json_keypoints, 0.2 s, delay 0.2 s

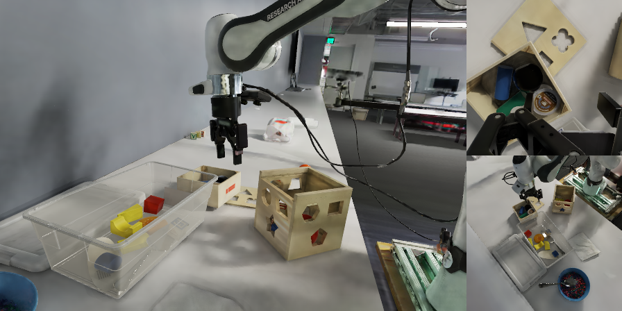R 552 -95 126, -13 1 -99, -73 67 10, 79. Camera 365 607 357, 23 -93 -29, -96 -26 8
{"arm": {"points": [567.5, -96.2, 245.3, 588.0, -128.6, 121.3, 515.5, -62.1, 131.4]}}

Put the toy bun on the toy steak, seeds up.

{"arm": {"points": [599.7, -39.0, 259.2, 616.2, -76.4, 135.9, 563.0, 7.3, 143.5]}}
